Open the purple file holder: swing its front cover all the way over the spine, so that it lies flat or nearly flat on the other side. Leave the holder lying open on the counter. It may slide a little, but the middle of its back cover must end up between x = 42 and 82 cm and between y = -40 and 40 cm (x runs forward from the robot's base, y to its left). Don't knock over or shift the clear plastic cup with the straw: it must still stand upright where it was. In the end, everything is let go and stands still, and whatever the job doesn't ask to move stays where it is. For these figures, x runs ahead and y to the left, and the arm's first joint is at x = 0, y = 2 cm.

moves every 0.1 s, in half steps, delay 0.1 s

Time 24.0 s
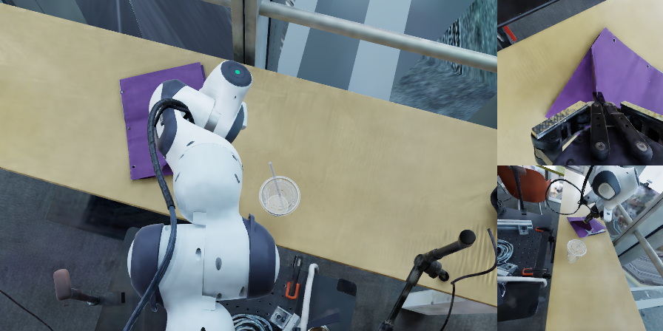C574 R456836355463592489434482573002e479703267

R482422430542486465498
R483434432537486467498
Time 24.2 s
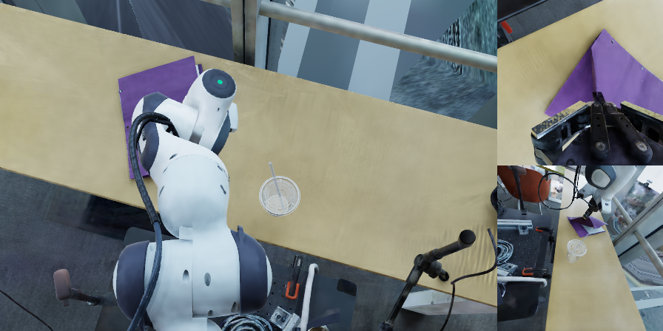C574 R453830354469595499430478568002e476697260

R486446435532488471498
R499466445519494478498
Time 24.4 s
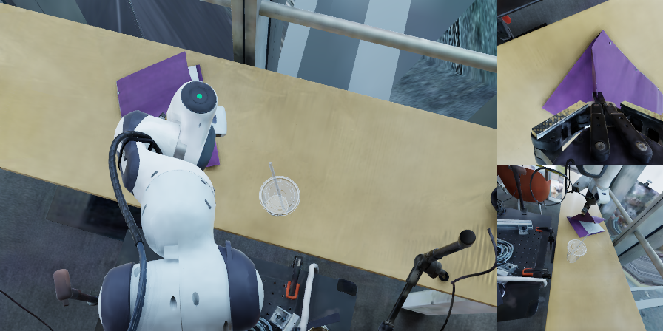C574 R450825352475597507426477563002e473692253

R510482458512500485498
R520492467505504490498
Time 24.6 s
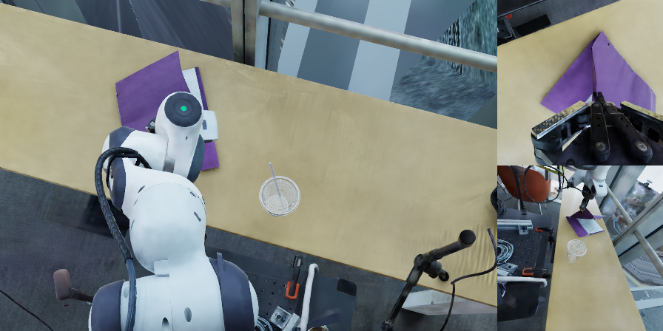C574 R448822349479597511423476559002e472689249

R523498476504504492498
R522500479502504493498
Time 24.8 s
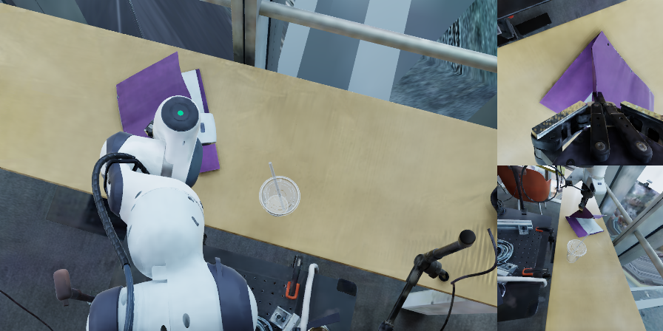C574 R448822348480597512423476559002e471688247

R519500482502504493498
R517498483502504493498
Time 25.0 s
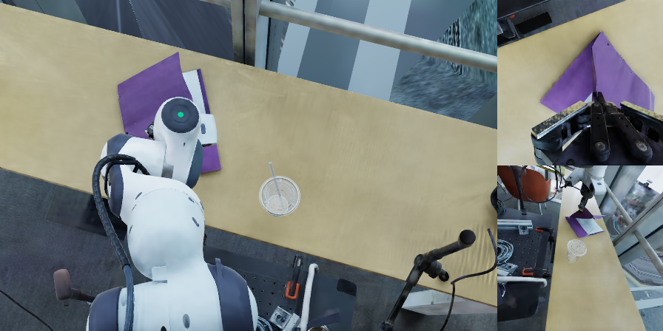C574 R449822348481597513422477559002e471688247

R510496488
R505496492
